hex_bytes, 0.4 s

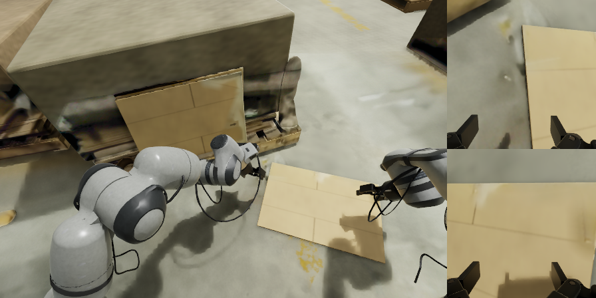R 547 901 466, -27 91 32, 93 33 -15, 88. L 78 899 582, 40 90 15, 87 -32 -38, 88. Camera 1012, -6 76 65, 100 7 0

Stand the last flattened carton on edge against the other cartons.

742A2E81E72F71A8BD0008329779D586875A7CF00D
